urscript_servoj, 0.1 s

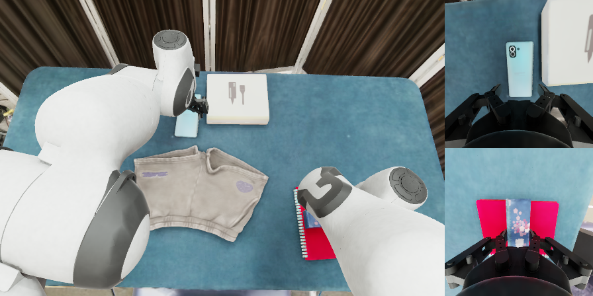R joints -118 -19 118 -154 45 156 -7, 385 -319 52, -1 -1 -100, -98 -19 1, 47. L joints -18 38 10 -103 -10 140 -50, 645 148 54, 0 0 -100, 4 -100 0, 85. Camera 221 0 857, 38 2 -93, 12 -99 2
servoj([-2.0614, -0.3351, 2.0511, -2.6871, 0.7842, 2.7241, -0.1285]) # right
rq_move(113) # right
servoj([-0.3199, 0.6558, 0.1801, -1.7974, -0.1715, 2.4389, -0.8708]) # left
rq_move(0) # left

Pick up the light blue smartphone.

servoj([-2.0925, -0.3440, 2.0878, -2.6799, 0.8166, 2.7325, -0.1525]) # right
rq_move(114) # right
servoj([-0.3188, 0.7015, 0.1822, -1.7575, -0.1843, 2.4417, -0.8888]) # left
